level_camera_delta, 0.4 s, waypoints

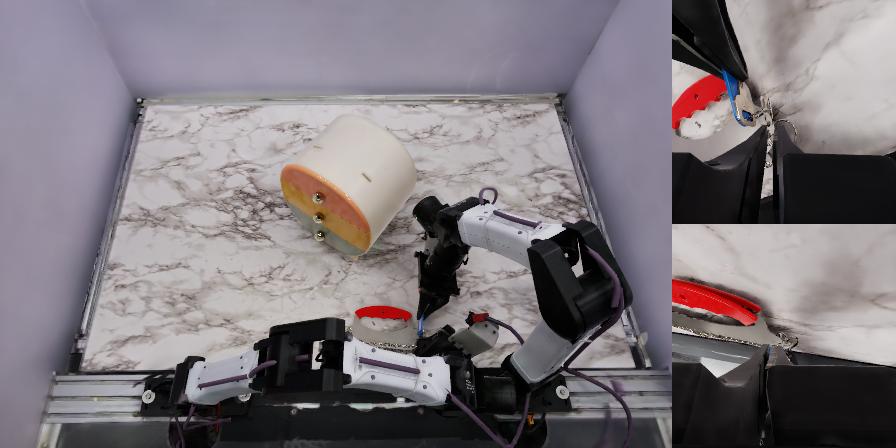R 173 925 322, -24 94 -26, 97 20 -16, 3. L 175 931 260, 9 60 79, 79 44 -43, 9. Camera 965, 0 87 49, 100 0 0

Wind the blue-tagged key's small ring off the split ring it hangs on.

R500505508499500500497 L500501500500500500501
